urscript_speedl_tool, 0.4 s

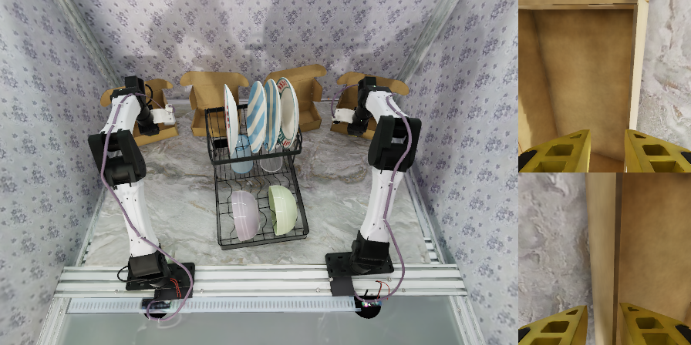R 375 814 672, 9 97 24, 28 -25 93, 19. L -421 784 659, -11 95 31, 30 32 -90, 19. Camera 852, -1 86 50, 100 1 0

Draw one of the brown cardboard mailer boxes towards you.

speedl(in_tool([0.000, 0.000, 0.000, 0.00, 0.00, 0.00]), a=5) # right
rq_move(204) # right
speedl(in_tool([-0.004, 0.014, -0.030, 0.01, 0.00, -0.02]), a=5) # left
rq_move(157) # left
